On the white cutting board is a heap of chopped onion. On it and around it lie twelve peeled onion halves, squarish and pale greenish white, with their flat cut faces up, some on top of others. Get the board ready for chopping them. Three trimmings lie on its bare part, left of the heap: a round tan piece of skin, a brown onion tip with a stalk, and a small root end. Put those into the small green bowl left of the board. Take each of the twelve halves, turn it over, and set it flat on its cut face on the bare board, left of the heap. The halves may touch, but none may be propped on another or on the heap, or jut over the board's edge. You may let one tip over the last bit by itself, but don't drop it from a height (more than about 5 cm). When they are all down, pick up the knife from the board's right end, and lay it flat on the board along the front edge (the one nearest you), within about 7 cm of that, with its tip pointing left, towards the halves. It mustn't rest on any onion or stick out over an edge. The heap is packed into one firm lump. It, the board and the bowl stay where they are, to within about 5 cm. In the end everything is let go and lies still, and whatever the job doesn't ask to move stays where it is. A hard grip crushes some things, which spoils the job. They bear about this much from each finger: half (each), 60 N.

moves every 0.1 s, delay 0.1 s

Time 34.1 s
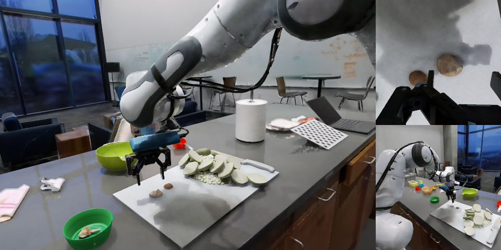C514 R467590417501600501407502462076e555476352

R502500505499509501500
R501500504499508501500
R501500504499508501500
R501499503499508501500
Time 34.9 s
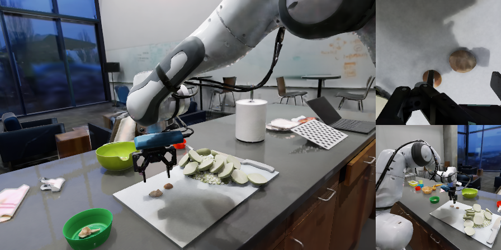C514 R470590420501600501404501472076e556475353

R494499497
R494499497
R494499498
R495500498
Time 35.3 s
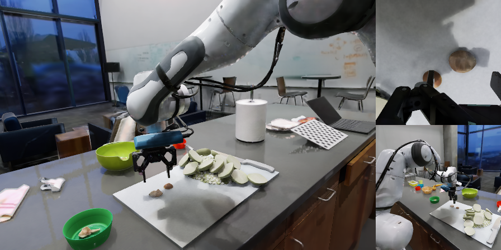C514 R470590420501600500404501473076e556475353

R496500500
R497500501
R498500502
R498500502
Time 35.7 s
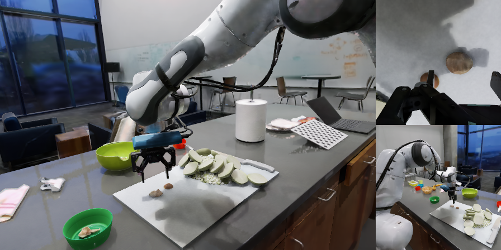C514 R469590419500600500403500474076e556475353

hold
hold
hold
hold
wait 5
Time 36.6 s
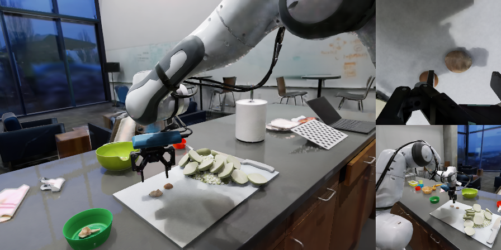C514 R468590420500600500403500474076e556475353

hold
hold
hold
hold
R501511498
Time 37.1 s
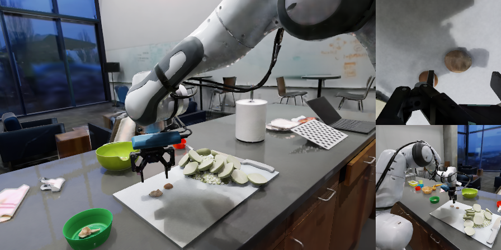C514 R468590420500600500403500474076e555476353

R501522497
R501529496
R499532497
R499527499
